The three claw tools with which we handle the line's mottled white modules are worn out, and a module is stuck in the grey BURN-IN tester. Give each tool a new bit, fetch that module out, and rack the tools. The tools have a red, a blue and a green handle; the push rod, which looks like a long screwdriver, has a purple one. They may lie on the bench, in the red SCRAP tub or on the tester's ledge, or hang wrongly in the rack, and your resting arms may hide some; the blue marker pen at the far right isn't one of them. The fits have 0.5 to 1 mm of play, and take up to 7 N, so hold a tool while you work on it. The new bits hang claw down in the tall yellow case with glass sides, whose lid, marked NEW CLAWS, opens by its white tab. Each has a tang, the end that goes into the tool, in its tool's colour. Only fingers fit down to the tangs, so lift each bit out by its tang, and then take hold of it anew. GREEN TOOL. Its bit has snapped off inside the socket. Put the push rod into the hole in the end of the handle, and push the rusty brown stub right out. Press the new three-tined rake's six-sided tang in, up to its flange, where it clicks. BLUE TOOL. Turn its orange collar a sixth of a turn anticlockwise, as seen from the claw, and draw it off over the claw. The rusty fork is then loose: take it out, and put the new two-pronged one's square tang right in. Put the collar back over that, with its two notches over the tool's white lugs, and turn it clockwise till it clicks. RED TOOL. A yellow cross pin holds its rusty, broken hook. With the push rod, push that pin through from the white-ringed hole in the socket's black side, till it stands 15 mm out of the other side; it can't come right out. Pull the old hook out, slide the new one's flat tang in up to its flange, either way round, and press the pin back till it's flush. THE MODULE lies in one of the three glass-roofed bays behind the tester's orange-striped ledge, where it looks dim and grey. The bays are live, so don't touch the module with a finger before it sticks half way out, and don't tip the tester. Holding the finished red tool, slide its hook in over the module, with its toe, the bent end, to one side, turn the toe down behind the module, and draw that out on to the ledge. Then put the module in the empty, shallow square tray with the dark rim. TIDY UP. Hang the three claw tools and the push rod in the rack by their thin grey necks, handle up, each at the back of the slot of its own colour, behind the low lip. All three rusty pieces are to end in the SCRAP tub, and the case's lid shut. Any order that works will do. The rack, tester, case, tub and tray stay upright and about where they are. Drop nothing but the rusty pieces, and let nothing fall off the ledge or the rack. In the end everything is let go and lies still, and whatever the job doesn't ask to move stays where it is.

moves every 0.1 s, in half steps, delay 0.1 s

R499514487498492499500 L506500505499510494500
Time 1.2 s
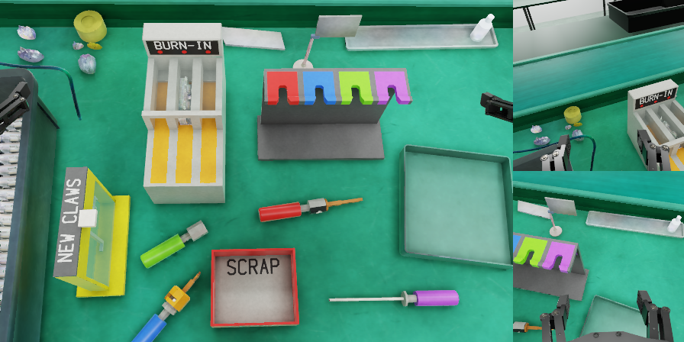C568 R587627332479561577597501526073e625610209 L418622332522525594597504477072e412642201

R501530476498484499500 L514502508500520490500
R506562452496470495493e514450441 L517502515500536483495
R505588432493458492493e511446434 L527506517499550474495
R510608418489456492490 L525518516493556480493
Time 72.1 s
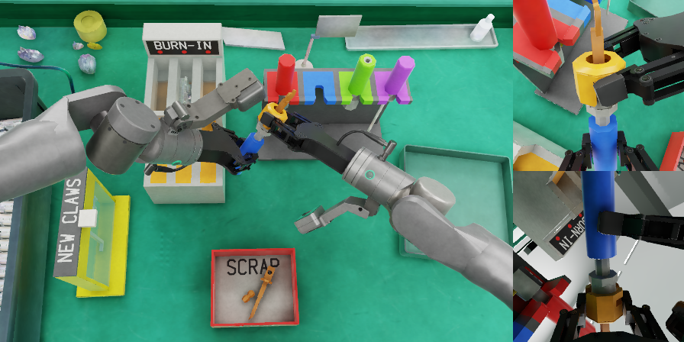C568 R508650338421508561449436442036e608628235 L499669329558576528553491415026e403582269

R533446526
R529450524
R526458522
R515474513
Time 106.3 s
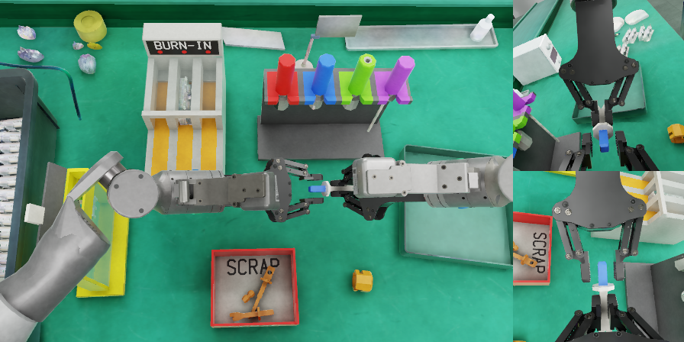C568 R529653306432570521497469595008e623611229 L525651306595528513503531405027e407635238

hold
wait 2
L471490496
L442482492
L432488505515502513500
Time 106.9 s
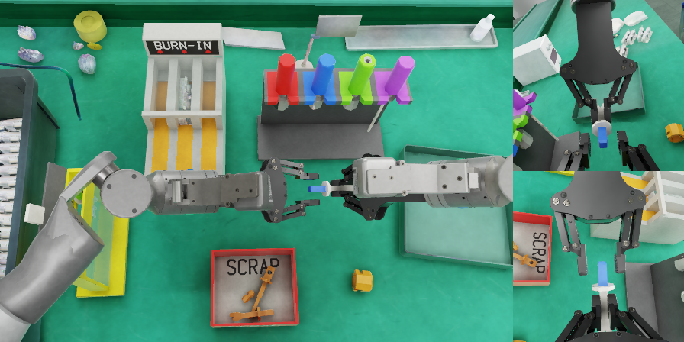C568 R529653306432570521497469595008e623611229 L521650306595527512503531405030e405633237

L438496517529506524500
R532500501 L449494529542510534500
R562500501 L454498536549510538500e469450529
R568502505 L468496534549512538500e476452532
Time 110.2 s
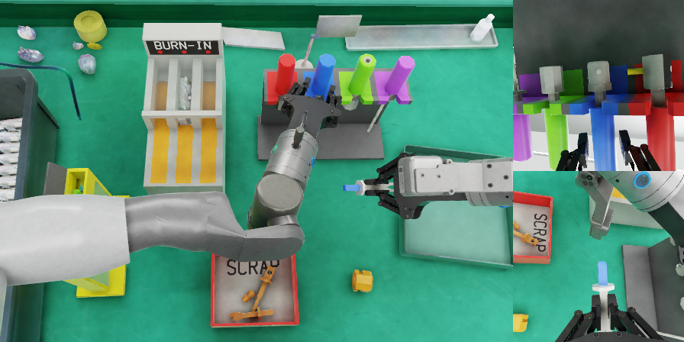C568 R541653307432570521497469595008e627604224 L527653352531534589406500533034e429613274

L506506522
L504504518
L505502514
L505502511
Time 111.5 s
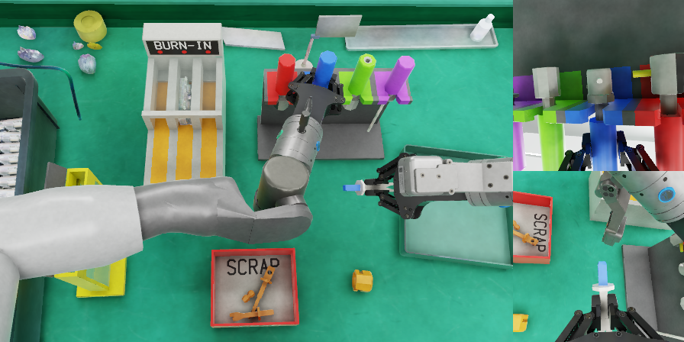C568 R541653307432570521497469595008e627604224 L529653357531535588406500533026e432613275

hold
hold
R500498503511496498493 L498500499
R501496506521492495493 L497504498
R502492507538486488493 L498504486
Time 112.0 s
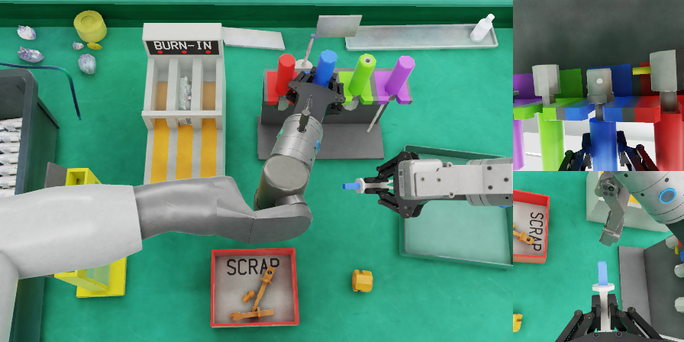C568 R541652307432569524495463593008e628603223 L529652357531535588406500533026e432612275

R503488512553480485493 L499504474
R501488508556476484493 L500504466
R501490508556478484494 L502504464
R500490510558478485494 L501504461
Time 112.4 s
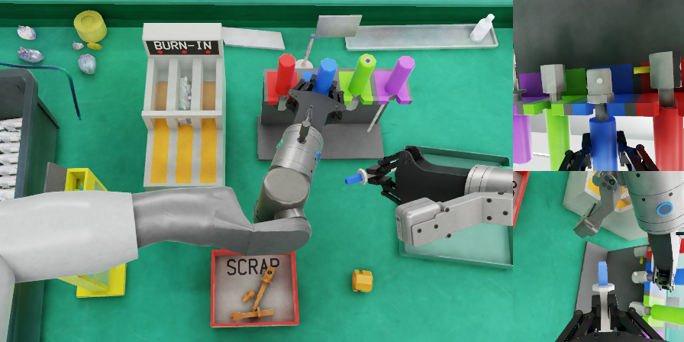C568 R542649312434563541478432569008e630596219 L529652352531535589406500533026e431613275

R500490507555476486494 L501504458
R502490507555478486494 L502506447498498493490
R503490510558478485494 L502508440494498488490
R500494507556478484494 L503514452483496470490e480518483
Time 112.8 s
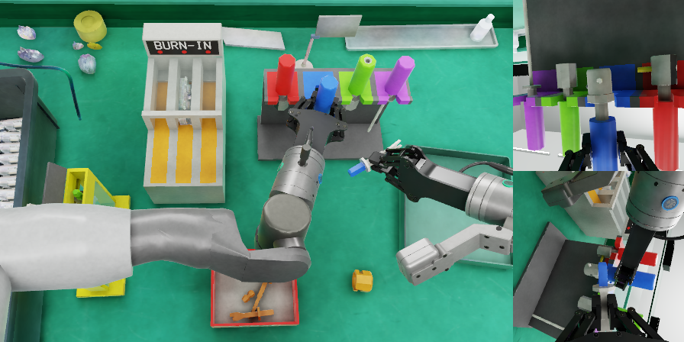C568 R542645315432548556461412528007e632589217 L529652344531534589405503532026e429615273

R502494511555478486494 L501514471474492451490
R503492512555480486494 L499512482471490444490
R504490515557480487494 L497516480470490443490
R502490514557480487494 L496516482470488443490
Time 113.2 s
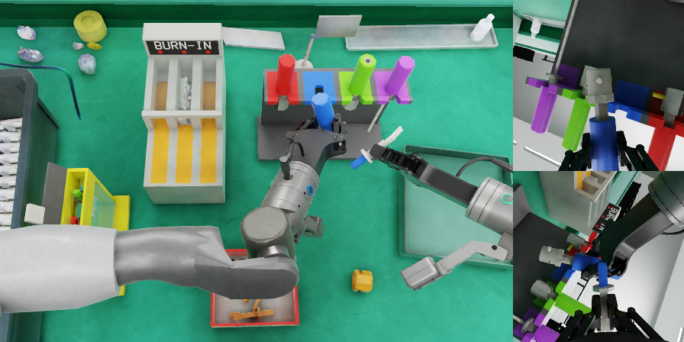C568 R542642318427530561449416481007e632591216 L530655337540538584412541523026e425621268

R504488518557480487494 L496514482470488443490e477530463
R504486518557480487494 L497514483471490444490e477528463
R505484521558480488494 L496514485473490445490
R503486517553482489494 L496516482470488446490
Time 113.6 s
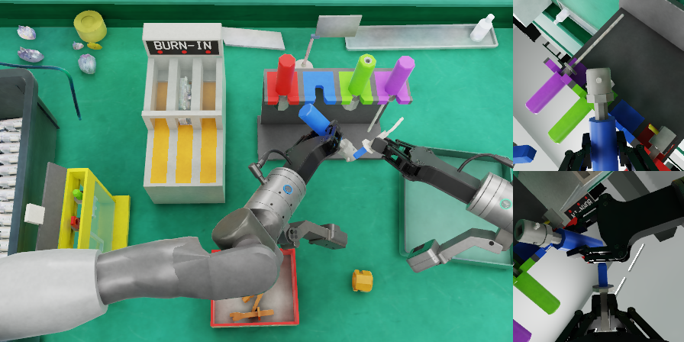C568 R542639321418510556449443435007e629601216 L530657334551536578440580502026e420629258

R504486518547486490494 L496516482469488445490
R503490512532490494494 L496514482470488443490
R503494510520494497494 L495516484471488444490
R499496504508496499494 L496516482470490443490e495530446
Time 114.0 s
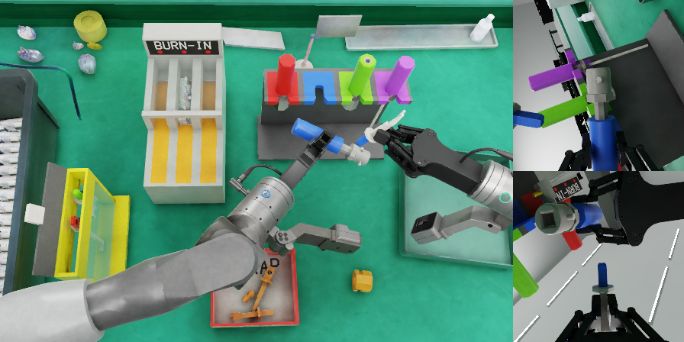C568 R542637323414501550453464420007e626607218 L530659330559529575479596480026e418637247

L496518482469490445490e497526450
L495516484470488446490
L496516482470488446490
L499516482470490443490
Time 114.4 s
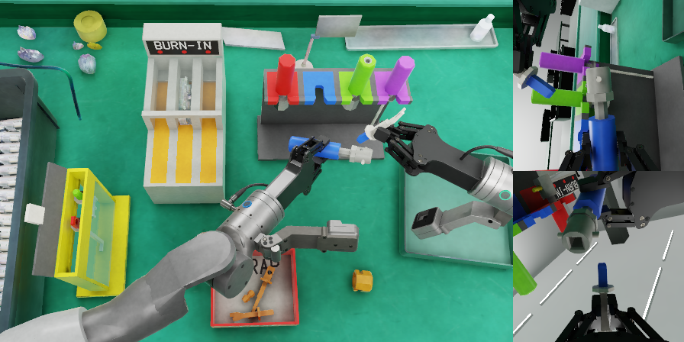C568 R542637323413501550453465419007e626608219 L529661328563521575515591461026e419642237

L497516483470490443490
L497518483470488443490e513518455
L499516482471488444490e514514461
L501514481476492452490
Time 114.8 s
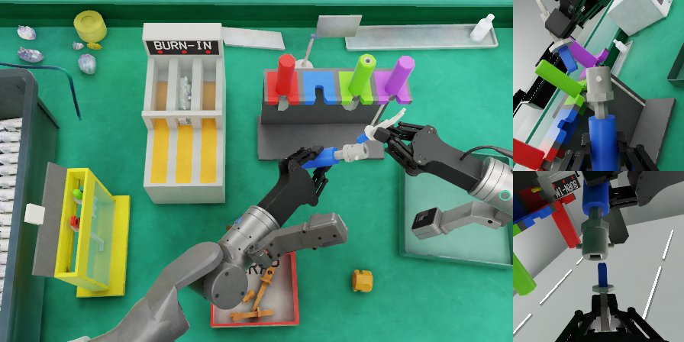C568 R542637323413501550453465419007e626608219 L529663325564510576553566447026e422647227

L500514483476494458490
L500510490483494470490
L500508493489496482490
L501502496496498492490
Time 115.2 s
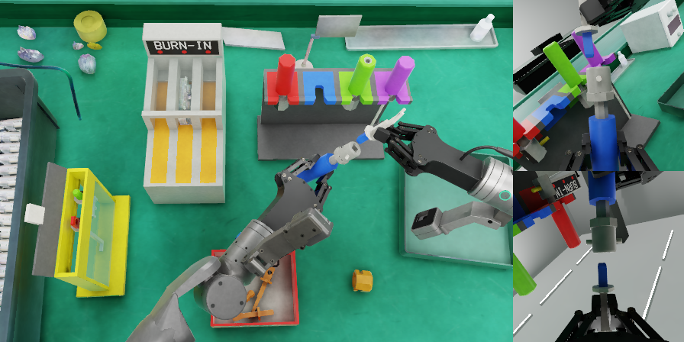C568 R542637323413501550453465419007e626608219 L529665322562504578570542442026e425649221

hold
hold
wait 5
R498506493
R497512488
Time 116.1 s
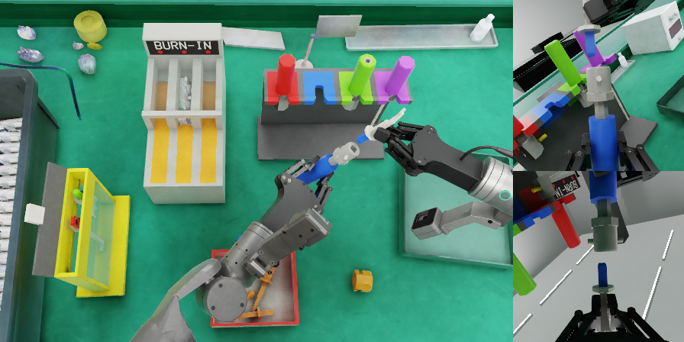C568 R542637323413501550453465419007e626608219 L529665322562504578571539442026e426649220

R497512488
R495512494
R495512496
R494510498
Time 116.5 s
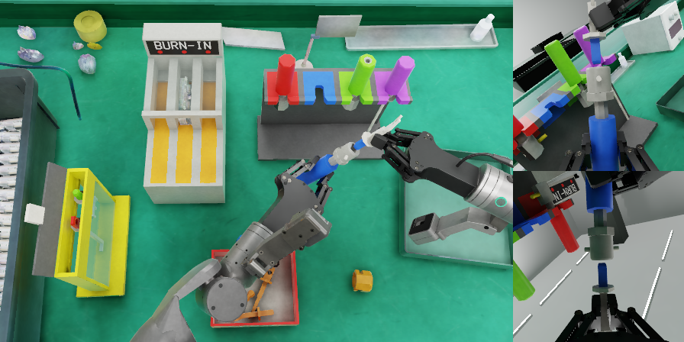C568 R541639321413501550453465419007e626609218 L529665322562504578571539442026e426649220

R496512499
R493512500
R493512500
R497506500
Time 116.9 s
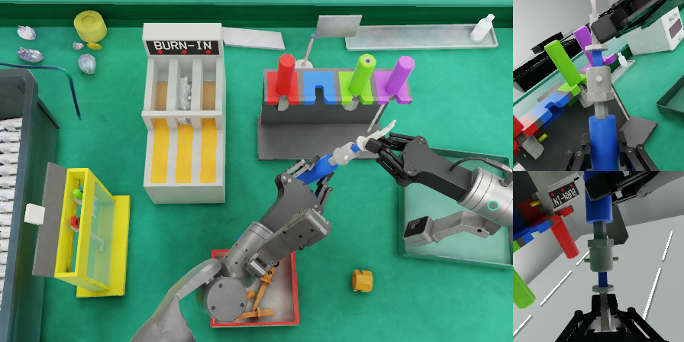C568 R540642321413501550453465419007e625610219 L529665322562504578571539442026e426649220

hold
hold
hold
R496506499
R494510498 L500498500
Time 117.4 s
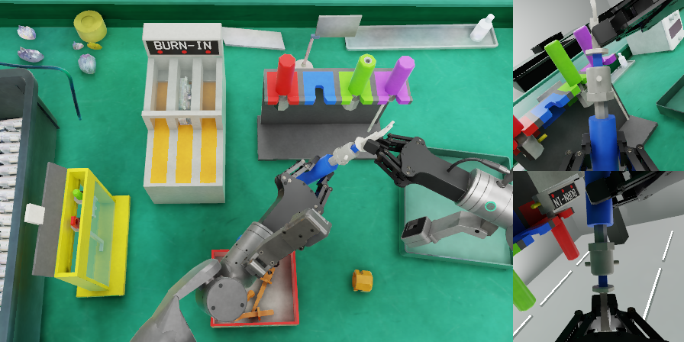C568 R540642321413501550453465419007e625611219 L529665322562504578571539442026e426649220

R494510498
R496508499 L503498500
R497508500 L500498500
R496508499 L500498500
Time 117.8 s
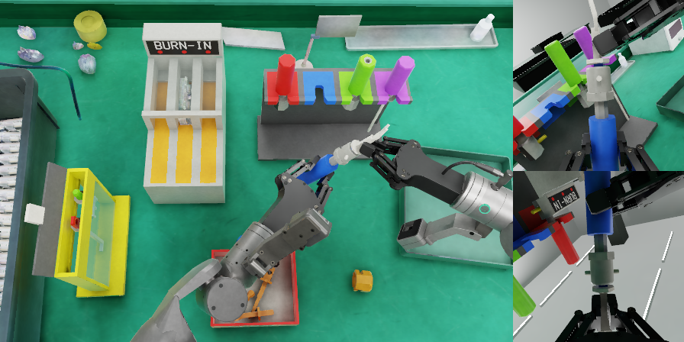C568 R539644321413501550453465419008e624612219 L529664322562504578571539442026e426649220

R496508499 L500498500
R498504499 L500500500
R498500499 L500502500
hold
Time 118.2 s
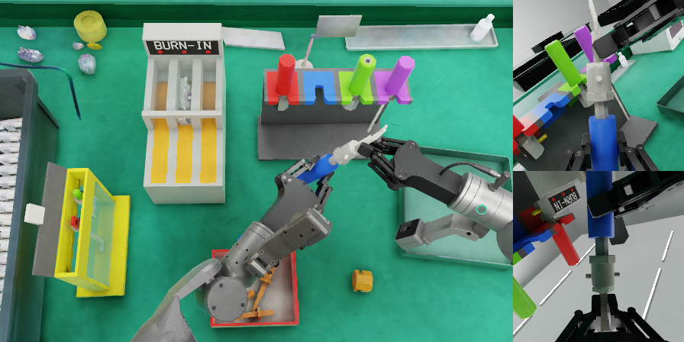C568 R538645321413501550453465419008e624613219 L529665322562504578571540442026e426649220

hold
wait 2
R500502500500500500523
R500500500500500500523
R500500500500500500518
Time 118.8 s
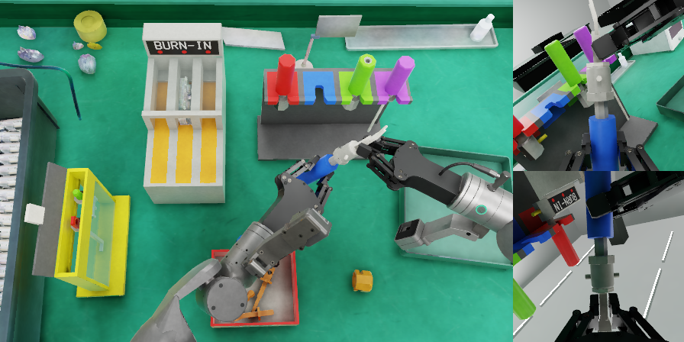C568 R538645321413501550453465419019e624613219 L529665322562504578571539442026e426649220

hold
hold
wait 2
R529500484
R555500469
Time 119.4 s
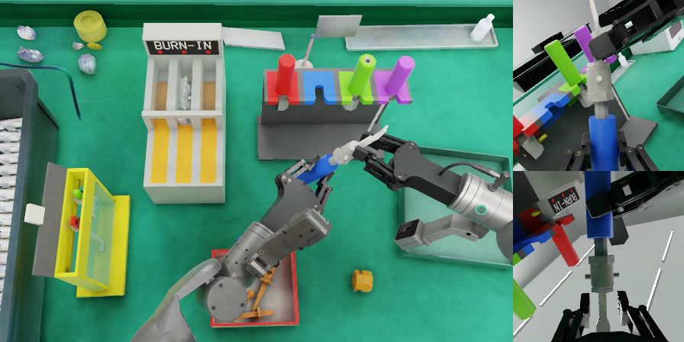C568 R539644320413500550453465419029e624612218 L529665322562504578571539442026e426649220

R551518481482510501500
R532534496462520504500
R514542501452526507506
R508546503448530509506
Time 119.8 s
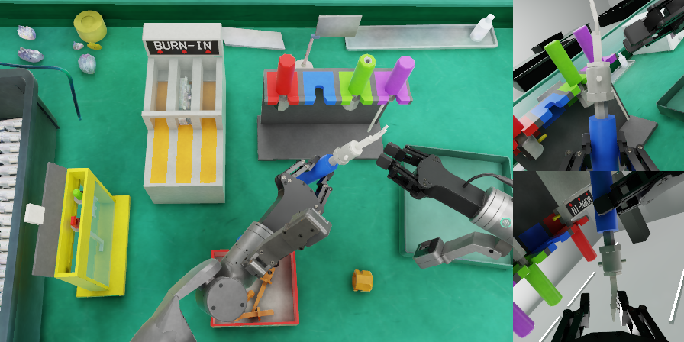C568 R548650319421510560445446436031e628603215 L529665322562504578571539442026e426649220

R502546497446530510506
R503544492445530511500
R502542487446530510505
R502544484446530510500
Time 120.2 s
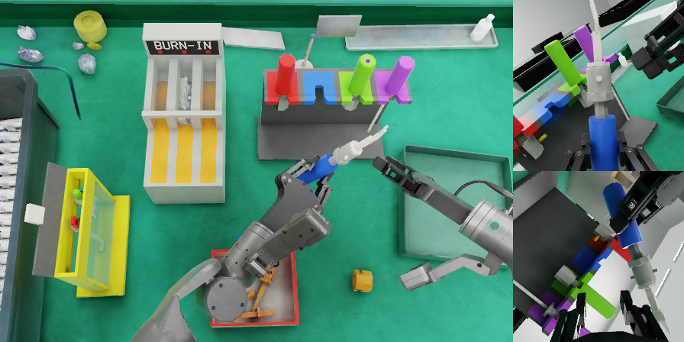C568 R550658319434528569440425473037e630599213 L529665322562504578571539442026e426649220

R503542480447530511505
R505540476447530511500
R504542471446530510500
R503540470446532510500
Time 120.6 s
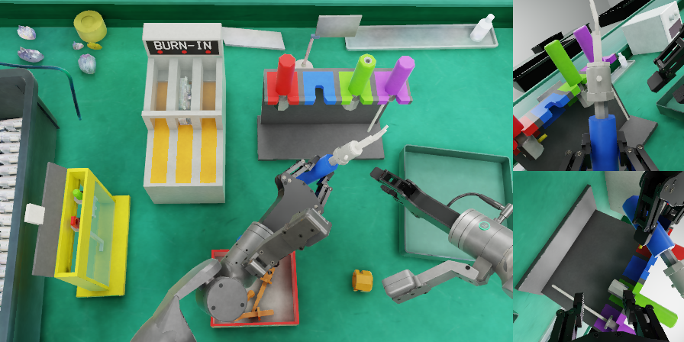C568 R552668315447552567445419520043e630597213 L529665322562504578571539442026e426649220

R502536467447532511505
R502534464449532512505
R504538461450532510506
R503538455449532512500
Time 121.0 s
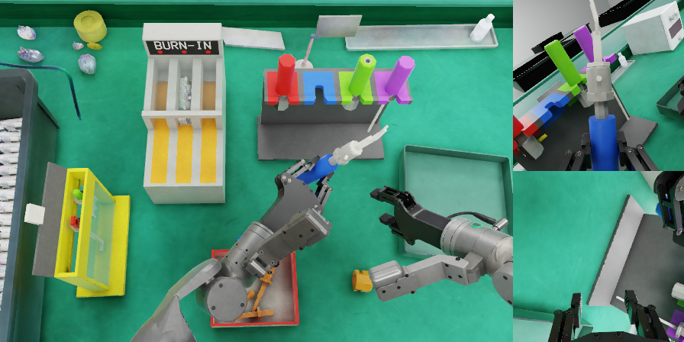C568 R553678307457574552461433563047e629600214 L529665322562504578571539442026e426649220

R504538451447532511500
R508538449447532511500
R505538442447532511500
R509542437447534508500
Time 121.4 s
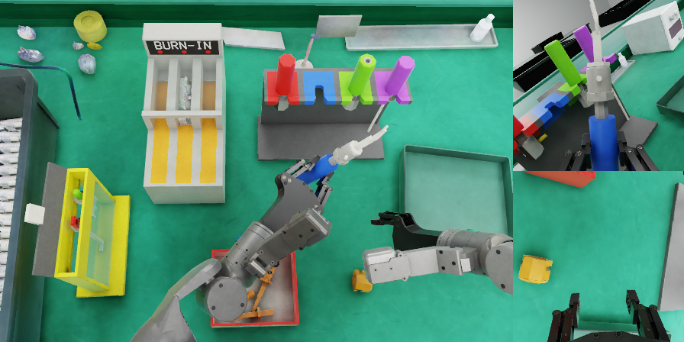C568 R554688293460588525487467594050e627606214 L529665322562504578571539442026e426649220

R506538438453530510500
R505534439458526509500
R508526456469518505500
R503516475483510503500
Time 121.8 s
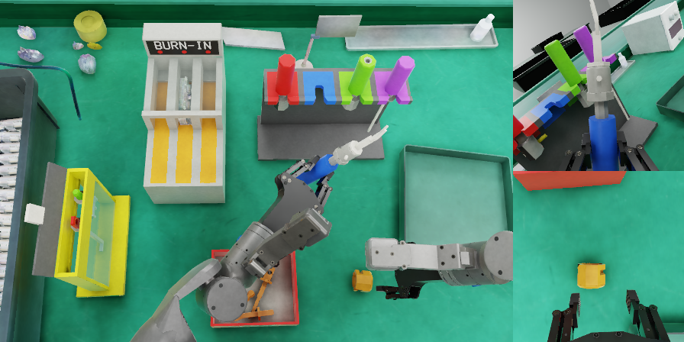C568 R556694281458591506506497600050e626609214 L529665322562504578571539442026e426649220

R501508488492506501500
R502504494
hold
hold
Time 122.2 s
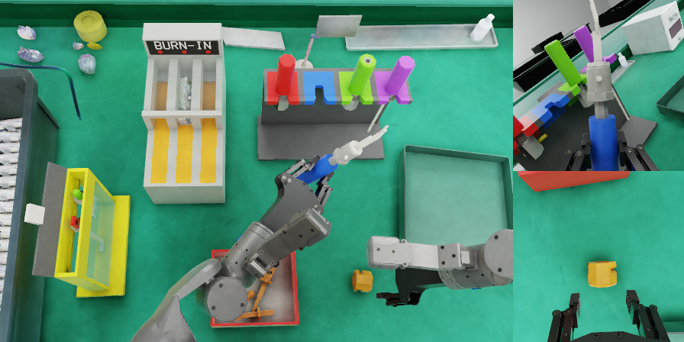C568 R556695280458591504509500600050e625610214 L529665322562504578571539442026e426649220

hold
R492522501
R483536503
R480536503
R485528504
R488522503
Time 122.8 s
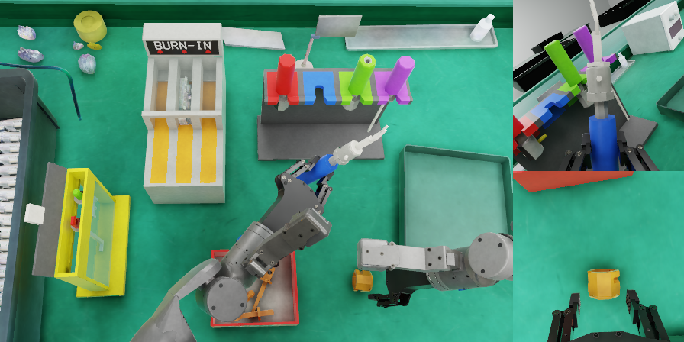C568 R553701280458591503509501600050e623615214 L529665322562504578571539442026e426649220

R490518503
R493514502
R493512502
R493512502
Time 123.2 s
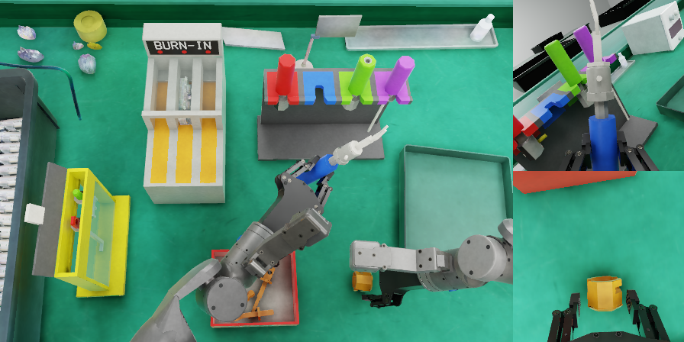C568 R552705280458591503509501600050e621617215 L529665322562504578571539442026e426649220

R493510502
R494508501
R494510501
R496506502501500498460
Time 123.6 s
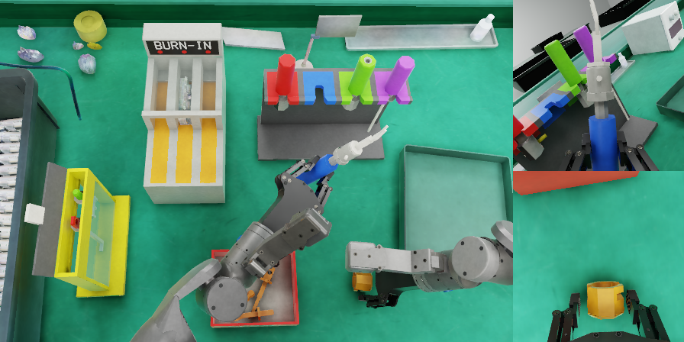C568 R551707280458591503509501600050e620619215 L529665322562504578571539442026e426649220

R498502503501500498460
R498498503500500500463
R499498502500500500465
R499500502500500500465
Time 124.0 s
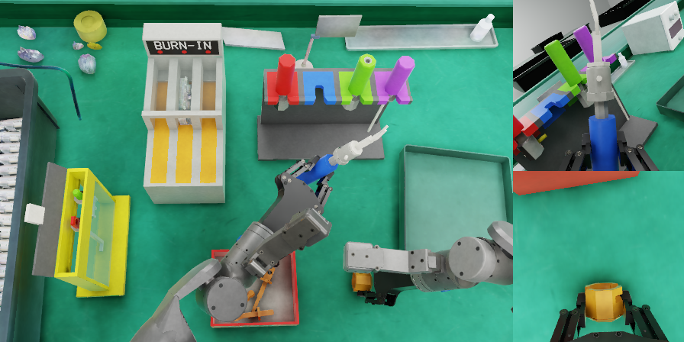C568 R550708280458591503509500600036e620619215 L529665322562504578571539442026e425649221

R500500500500500500465
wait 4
R500486500 L498496509503520502490
R500472500 L497492518508540506490
R513450509514494498490 L483490530512536507490
R524436515525488493490 L484490528511530505490
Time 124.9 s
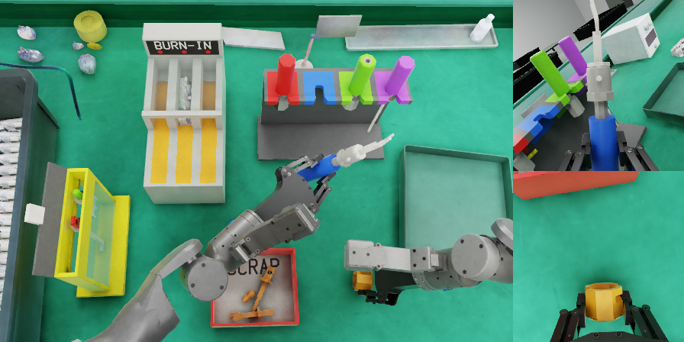C568 R551703281458591505509499600036e621616215 L530664323576503565558542431026e421646226

R538436523541478488490 L491496516506516505490e482482534
R546440529552470486490 L492498514
R545442523552470483490 L500502500
R539444521553470482490
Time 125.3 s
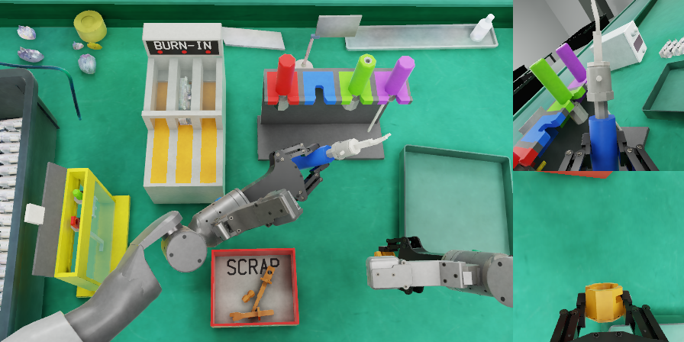C568 R558690288463588529492466594036e629599213 L528663326582502558550546427026e418643232

R530446520552468483490
R525448516550468482490
R521450518549468481490
R518450516549470481490
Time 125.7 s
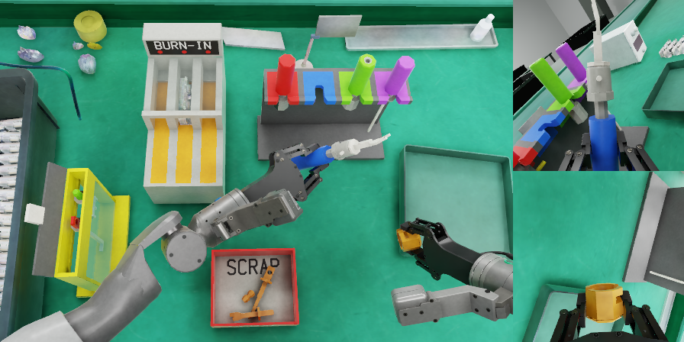C568 R565675296463573558465431564036e632571220 L528663326582502558550546427026e418643232

R513448522552470483490
R508446523552470483490
R507448528552472483490
R501446528553472485490
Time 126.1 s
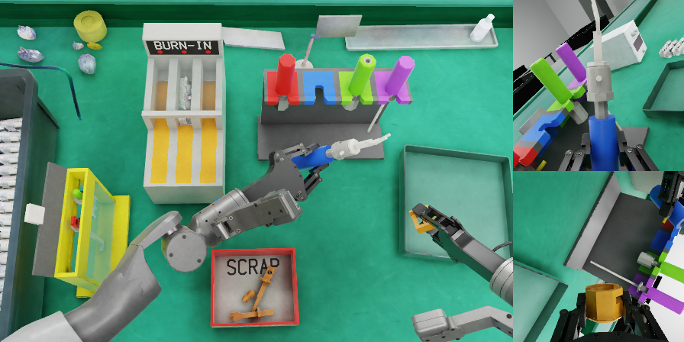C568 R566664301457553573448419528036e630562225 L528663326582502558550546427026e417643232

R496448529553474485490
R491448528553474485490
R485444531553472485490
R484444533553472485490
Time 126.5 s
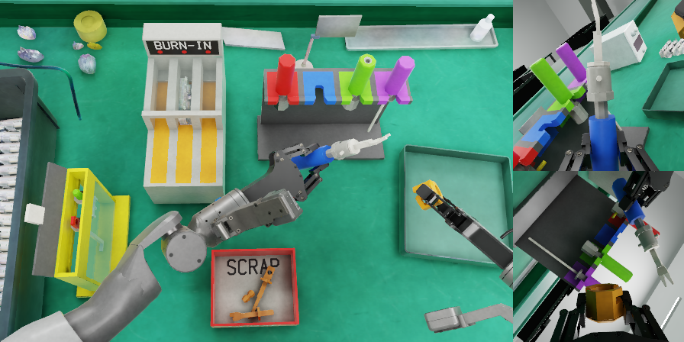C568 R563651307442525578437426477036e631569222 L528663326582502558550546427026e417643232

R477442535555474486490
R474442535555474486490
R468440536554474487490
R466434540557474487490
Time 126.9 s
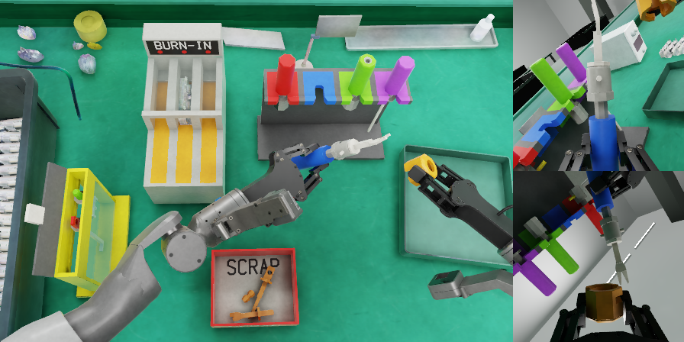C568 R556641312429505570439447442036e632582216 L528663326582502558550546427026e417643232

R464436538552478491490e475620479
R466442537546480492490e472600504
R475456527532488496490
R486472519518494499490
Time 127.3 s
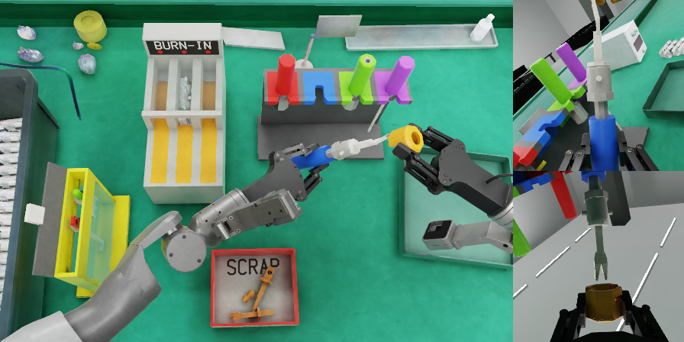C568 R549630318418490556448476418036e628602211 L528663326582502558550546427026e417643232

R492488507508496499490
R499496504
hold
hold
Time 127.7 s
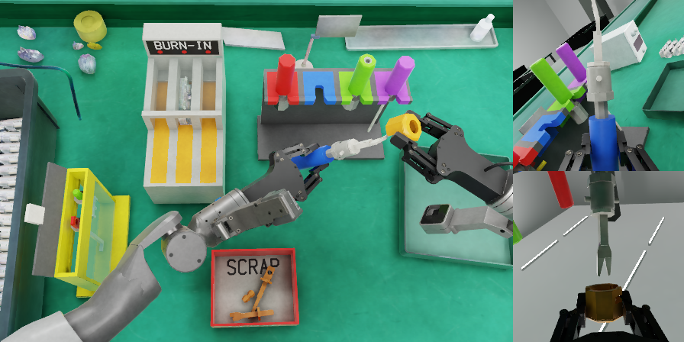C568 R547628319416487553449481416036e627607213 L528663326582502558550546427026e417643232

hold
R493512500
R486522499
R484524501
R486522505
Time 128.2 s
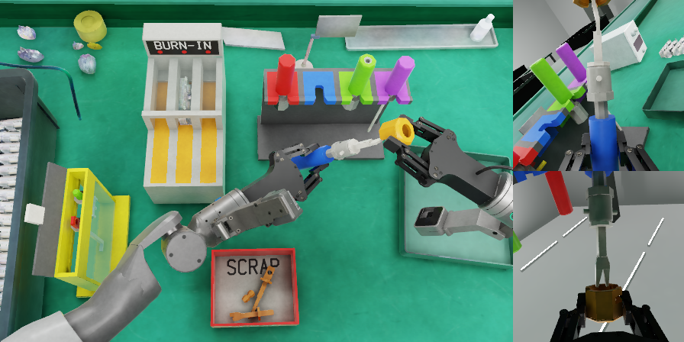C568 R545631319416487553450481416036e626609213 L528663326582502558550546427026e417643232

R485522507
R485522507
R486522505
R486524505
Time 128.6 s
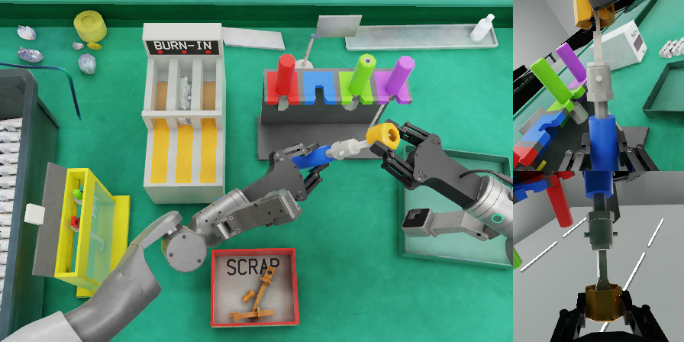C568 R542635320416487553450481416036e623614214 L528663326582502558550546427026e417643232

R492514504
R492510504
R490512503
R492514501
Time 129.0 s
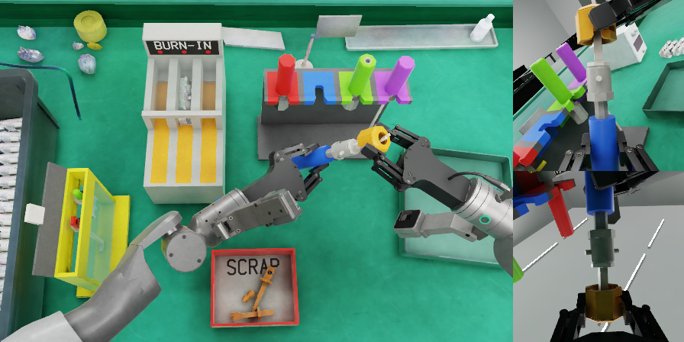C568 R540639320416487553450481416036e622617215 L528663326582502558550546427026e417643232

R496508502
R495506504
R493506502
R490508503
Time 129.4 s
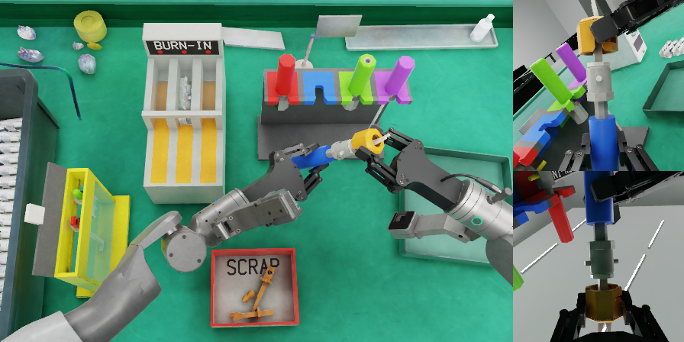C568 R538641320416487553450481416036e620619215 L528663326582502558550546427026e417643232

R490510503
R493506502
hold
hold
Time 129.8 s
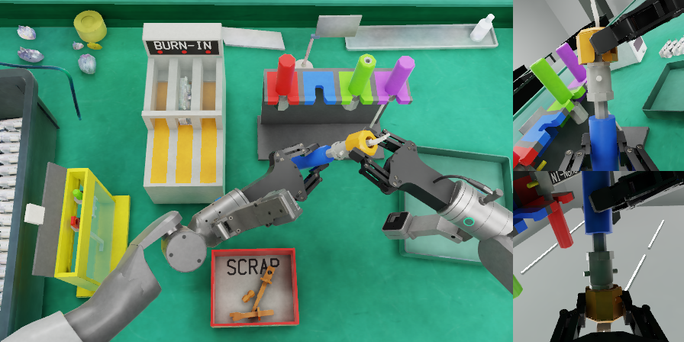C568 R537642321416487553450481416036e619620216 L528663326582502558550546427026e417643232

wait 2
R496508502500502500490
R492516504496504502490
R489520502 L503498500
R489520502 L504496498
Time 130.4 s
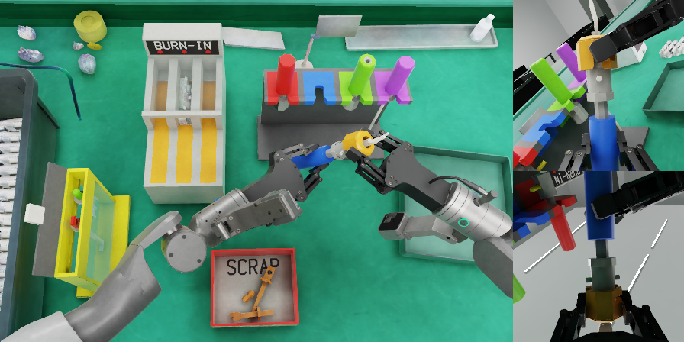C568 R536645321417487555448480417036e618622216 L528663326582502558550546427026e417643232

R492518501 L504492498501500498490
R493514500 L506490499
R494516495498498499490 L507486498502502497490
R494518495 L510482497
